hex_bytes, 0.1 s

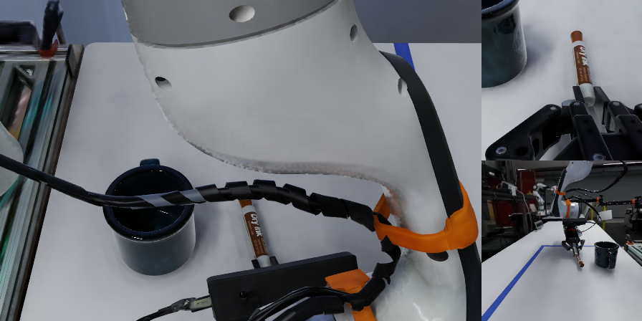R 30 637 356, -18 51 84, 98 -1 22, 18. Camera 662, 0 77 63, 100 0 0

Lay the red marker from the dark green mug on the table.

8008008008067FB7FAFFF
